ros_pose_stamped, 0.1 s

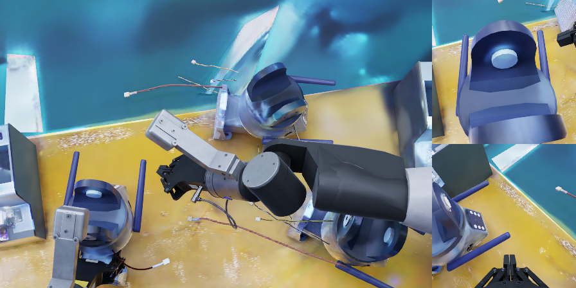R 399 128 103, 32 61 -73, 77 -62 -18, 0. L 283 263 54, 50 -16 -85, -29 -96 0, 60. Camera 181 73 1004, 27 -4 -96, -16 -99 0
right_pose: {position: {x: 0.3993, y: 0.1276, z: 0.1027}, orientation: {x: -0.852, y: -0.371, z: -0.291, w: 0.229}}
right_gripper: {position: 0.0000}
left_pose: {position: {x: 0.2834, y: 0.2634, z: 0.0541}, orientation: {x: 0.952, y: -0.142, z: 0.269, w: 0.042}}
left_gripper: {position: 0.0598}

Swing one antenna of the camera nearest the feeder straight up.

right_pose: {position: {x: 0.4002, y: 0.1298, z: 0.1003}, orientation: {x: -0.843, y: -0.387, z: -0.294, w: 0.232}}
left_pose: {position: {x: 0.2835, y: 0.2634, z: 0.0541}, orientation: {x: 0.952, y: -0.142, z: 0.268, w: 0.042}}
left_gripper: {position: 0.0474}
